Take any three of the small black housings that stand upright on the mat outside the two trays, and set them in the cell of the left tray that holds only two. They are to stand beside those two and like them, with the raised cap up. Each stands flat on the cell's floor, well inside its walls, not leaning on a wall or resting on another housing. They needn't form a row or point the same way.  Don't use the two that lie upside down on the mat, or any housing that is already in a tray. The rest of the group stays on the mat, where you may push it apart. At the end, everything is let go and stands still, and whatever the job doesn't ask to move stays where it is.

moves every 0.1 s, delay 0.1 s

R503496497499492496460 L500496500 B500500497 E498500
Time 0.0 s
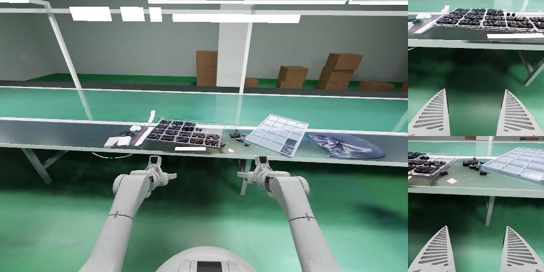C531 R562659413499562578600500501119e556602266 L448661415501567575600500499119e438602267 E500530

R506493494498483492460 L500492500501500500500
R514489491497476487460 L500489500502500500500
R518486490497473485466 L500488499503500500500
R523483489497469483474 L500487498
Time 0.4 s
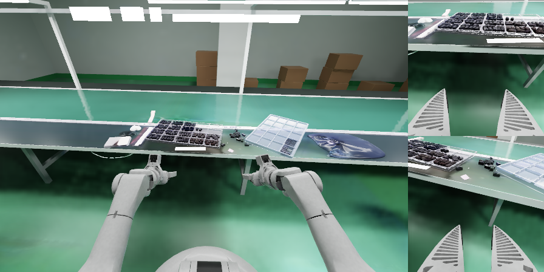C531 R563656408481568571592486538042e578599268 L448656416501564577600500499119e438602266 E500530

R524481489497466482494 L500485499503500500500
R527477490498462480500 L500484499503500500500
R528477490498460479500 L500483499504500500500
R532474491498460478500 L500482499504500500500
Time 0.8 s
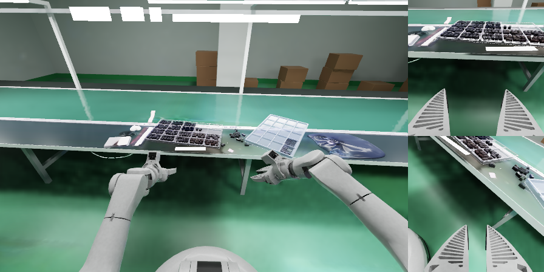C531 R568651401466577554559473576039e601589273 L449650416501561579600500499119e438603264 E500530

R530472492498459478500 L499481498503500500500
R529470493498458479500 L499480499503500500500
R526469494498458479500 L499482499504500500500
R523468495498459480500 L500483498504500500500
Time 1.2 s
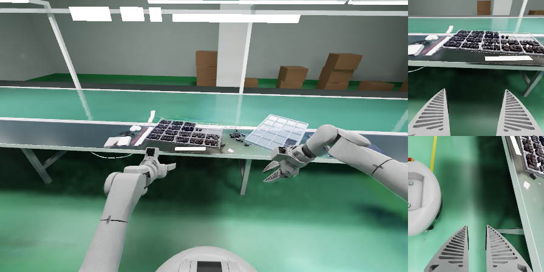C531 R579645393466590526496471596039e612572286 L448642416501557582600500499119e438603262 E500530

R520469495498459481500e500454543 L500482499503500500500
R517471496498460483500e503444540 L500482499503500500500
R522463501500462483500 L500484499503500500500
R521459506502466485500 L499487499503500500500
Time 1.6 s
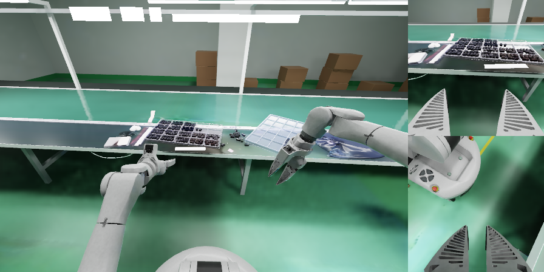C531 R588638386484599502435488575039e611555301 L449634416501552585600500499119e438603260 E500530

R513464504501469487500 L499487499
R509473501500474489500 L499488499502500500500
R506477501500477490500 L500490499
R504486502500487494500 L500495499
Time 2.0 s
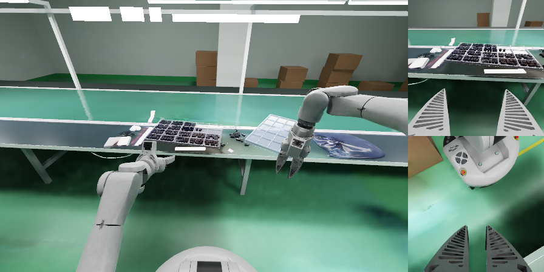C531 R593631385498600498414500550039e609544308 L448629415501550586600500499119e437604260 E500530

R501492504500496498500
R501497502
hold
hold
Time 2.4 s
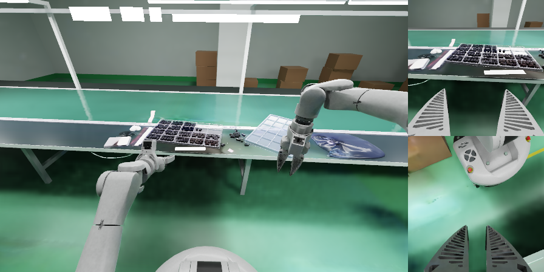C531 R593629386500600498412501547039e608541311 L448629415501550586600500499119e437604260 E500530

hold
B505501500
B510503500
B514504500
B518505500
B520506500
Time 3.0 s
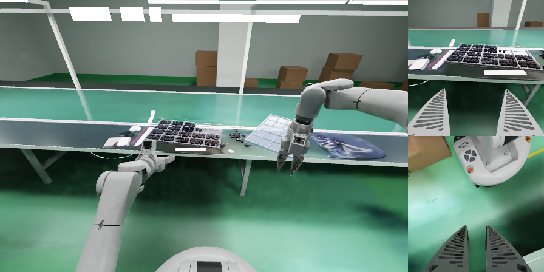C531 R593629387500600498412501547039e607541312 L448629417501550586600500499119e437604261 E500530

B521506500
B521506500
B521506500
B521507500
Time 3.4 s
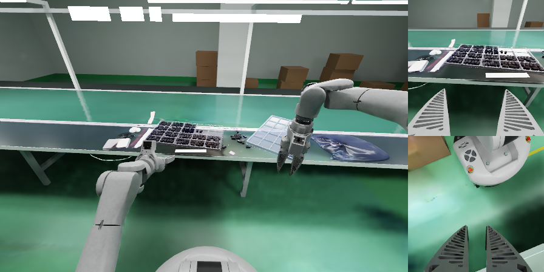C531 R592628386500600498412501548039e606540310 L448628416501550586600500498119e436602260 E500530

B521507500
B521507500
B521507500
B521506500
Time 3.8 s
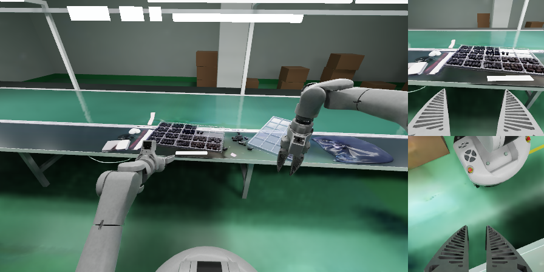C531 R595623387500600498412501547039e611536311 L450623415500550586600500500119e441598259 E500530

B521506500
B521506500
B521506500
B522507500
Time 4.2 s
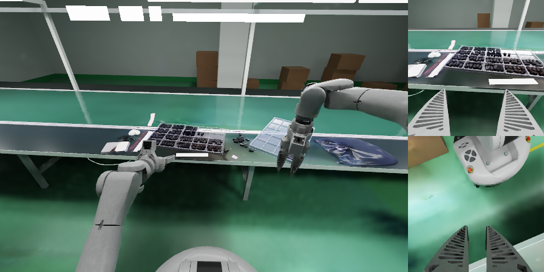C532 R593630383500600498412501547039e608542307 L448630411500550586600500499119e438604256 E500530

B522507500
B522507500
B521507500
B521507500
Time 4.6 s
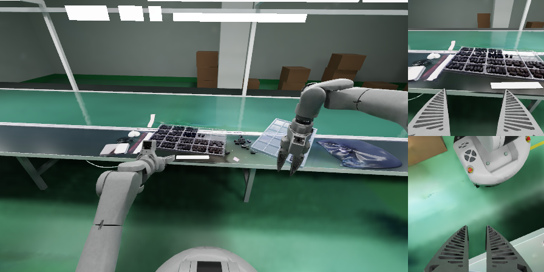C532 R592631388500600498412501547039e607543312 L448631417501550586600500499119e437605261 E500530

B521506500
B521506500
B521506500
B521506500
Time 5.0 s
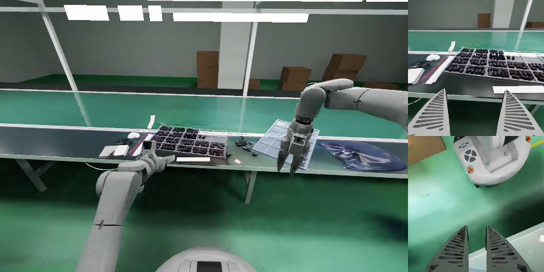C532 R596631383500600498412501548039e610544307 L452631413501550586600500499119e440606257 E500530

B521507500
B521507500
B521507499
B521507500
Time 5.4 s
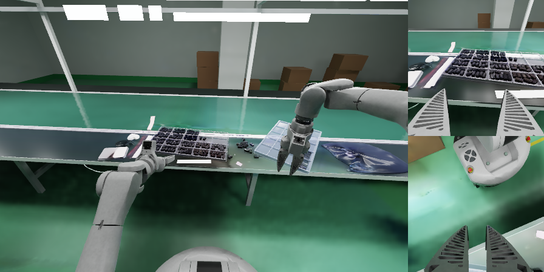C532 R592628386500600498411501546039e609541311 L448628413499550586600500501119e439603257 E500530

B521506500
B521506500
B521506500
B521506500
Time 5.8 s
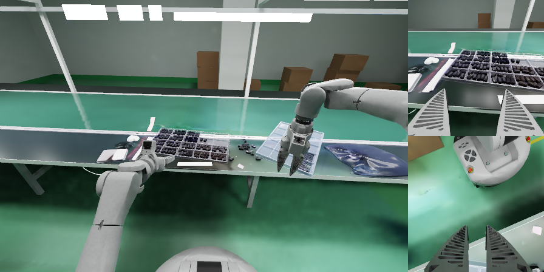C531 R592629386500600498412501547039e607541311 L447629415500550586600500499119e437603260 E500530

B522507500
B522507500
B522507500
B521507500
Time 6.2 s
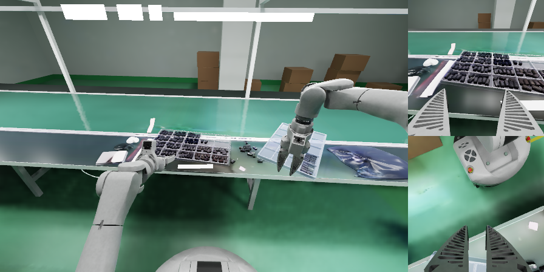C532 R593629383500600498412501547039e607541308 L448629413501550586600500499119e437604257 E500530

B521507500
B521506500
B521506500
B521506500
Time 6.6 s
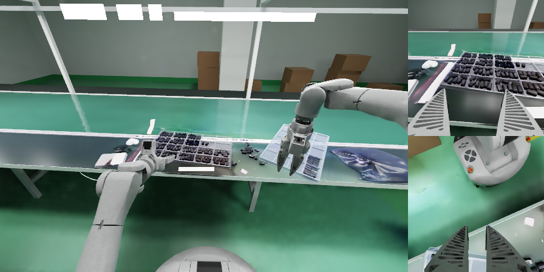C532 R592626385500600498411501546039e608539310 L448626413500550586600500500119e438601258 E500530

B521506500
B521507500
B521507500
B521507500
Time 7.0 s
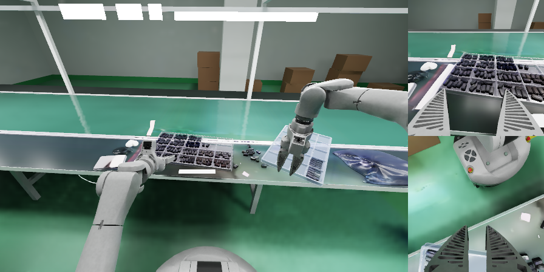C531 R592626386500600498412501548039e606539311 L448626417501550586600500498119e436601261 E500530

B522507500
B522506500
B522506500
B521506500
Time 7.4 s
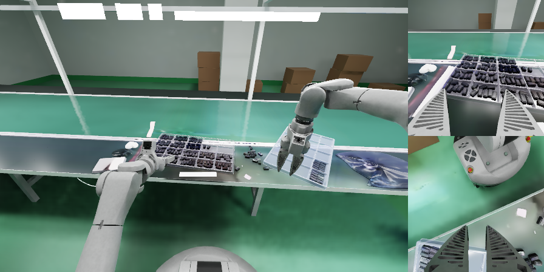C532 R593628386500600498412501547039e608540311 L449628416501550586600500499119e438602260 E500530

B521507500
B521507500
B521507500
B521507500
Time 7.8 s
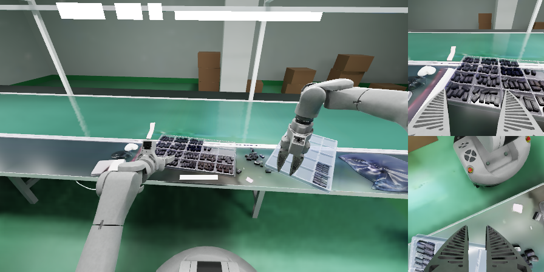C531 R591630386500600498412501548039e605542310 L447630417502550586600500498119e435604261 E500530

B521506500
B521506500
B521506500
B521506500
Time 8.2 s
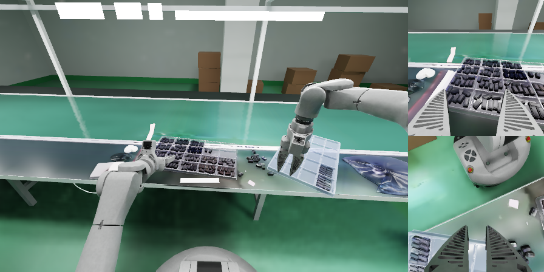C532 R593628384500600498412501547039e608541308 L449629414501550586600500499119e437603258 E500530

B521507500
B521507500
B521507500
B521507500
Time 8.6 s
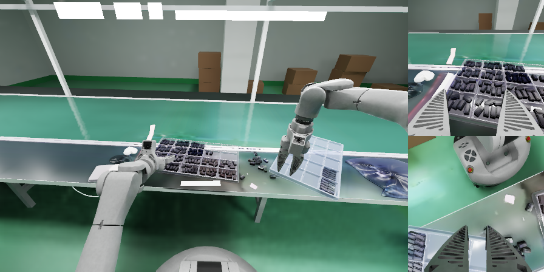C532 R592631383500600498412501548039e606544308 L448632413501550586600500499119e436606258 E500530

B522507500
B522506500
B522506500
B521506500
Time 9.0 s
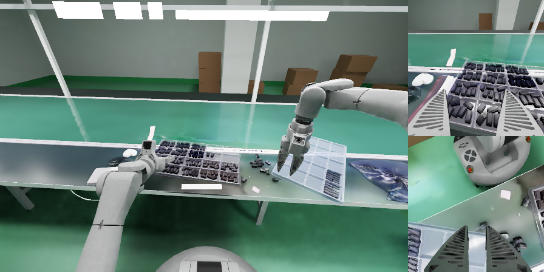C532 R591630384500600498412501548039e606543309 L447631415501550586600500498119e435605259 E500530

B521506500
B521507500
B521507500
B521507500
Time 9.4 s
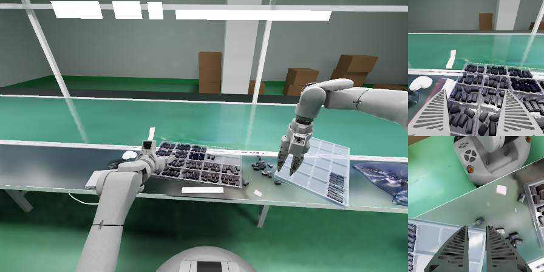C531 R588623383500600498412501548039e602535307 L444623412501550586600500499119e432598257 E500530

B521507499
B521506500
B521506500
B521506500
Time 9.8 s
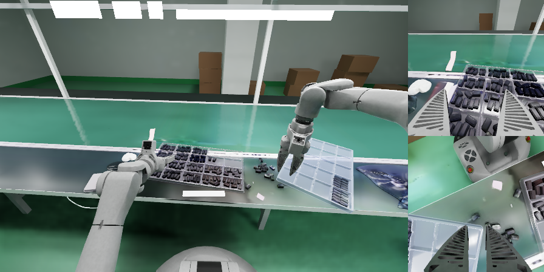C532 R591627386500600498412501547039e606540311 L447627415501550586600500499119e436602260 E500530

B521507500
B521507500
B521507500
B522507500
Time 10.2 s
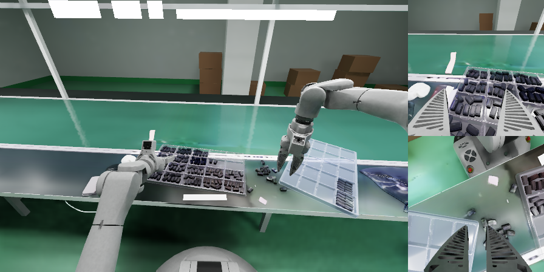C532 R594627386500600498412501547039e609539310 L450627415501550586600500499119e439602259 E500530

B522506500
B522506500
B521506500
B521507500
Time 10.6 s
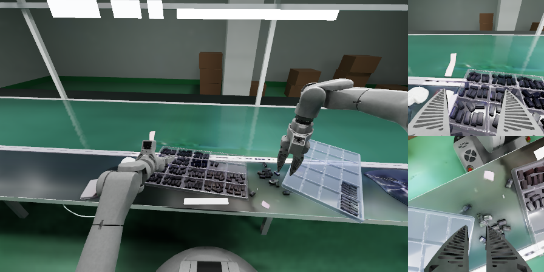C532 R592629385500600498412501547039e607541309 L448629415501550586600500499119e436604259 E500530

B521507500
B521507500
B521507500
B521506500
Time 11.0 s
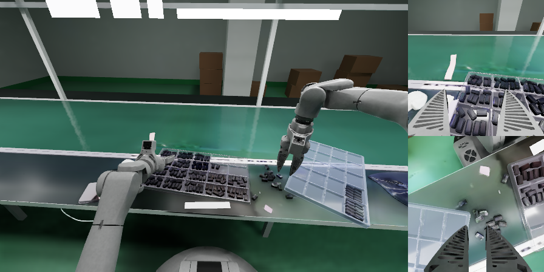C532 R591629385500600498412501547039e606541309 L447629414501550586600500499119e436604258 E500530

B521506500
B521506500
B521506500
B521507500
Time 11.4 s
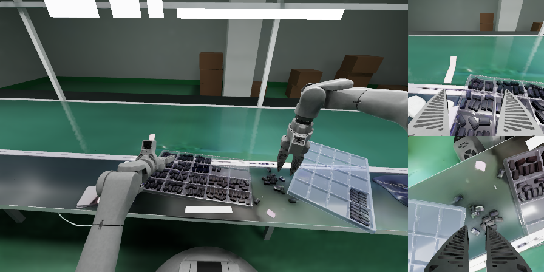C532 R595632384500600498412501547039e610545309 L450632413500550586600500499119e440607258 E500530

B521507500
B522507500
B522507500
B522506500
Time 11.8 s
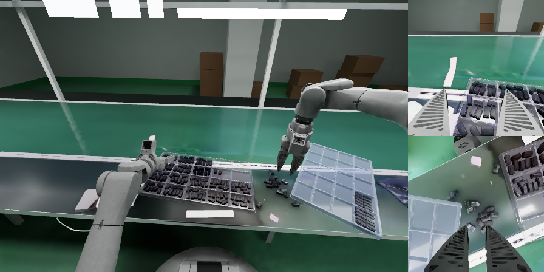C532 R593628385500600498412501548039e608541310 L449628415501550586600500499119e437603259 E500530

B522506500
B521506500
B521507500
B521507500
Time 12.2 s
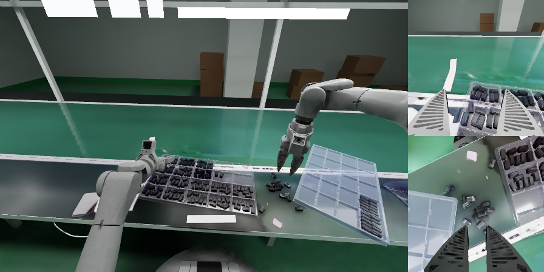C532 R593627384500600498412501548039e607539309 L449627415502550586600500498119e436602259 E500530

B521507500
B521507500
B521506500
B521506500
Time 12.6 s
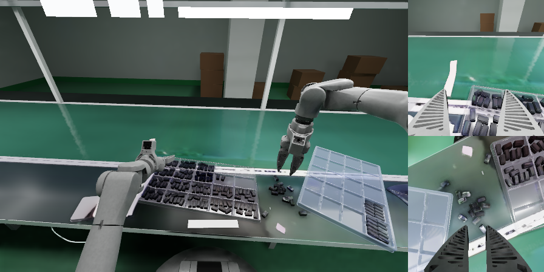C532 R592627390500600498412501547039e607539314 L447627419500550586600500499119e437602263 E500530

B521506500
B516505500
B512504500
B507503500
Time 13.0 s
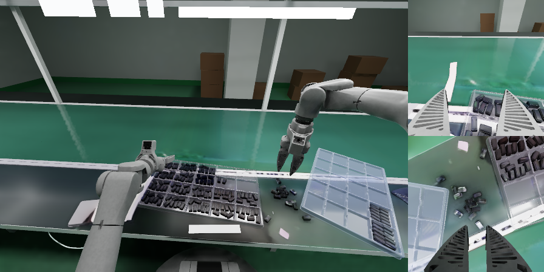C532 R590631381500600498412501547039e604543305 L445631410501550586600500499119e434606254 E500530

hold
hold
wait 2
R502503490500497500496
R504506481501495500500
